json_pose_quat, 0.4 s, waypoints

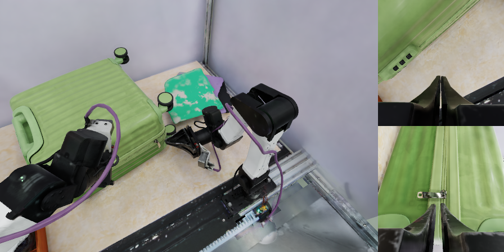R 271 -130 117, 7 100 -6, 4 6 100, 8. L 207 84 227, 60 -28 -75, -51 -86 -9, 0. Camera -114 3 753, 52 -29 -80, -49 -87 0
{"right": {"position": [0.271, -0.130, 0.117], "rotation": [0.013, 0.038, 0.728, 0.684], "gripper": 0.008}, "left": {"position": [0.207, 0.084, 0.227], "rotation": [0.054, 0.897, -0.261, 0.353], "gripper": 0.000}}

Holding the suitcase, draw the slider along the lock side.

{"right": {"position": [0.272, -0.130, 0.120], "rotation": [0.012, 0.031, 0.726, 0.687], "gripper": 0.007}, "left": {"position": [0.255, 0.079, 0.187], "rotation": [0.054, 0.869, -0.167, 0.463]}}
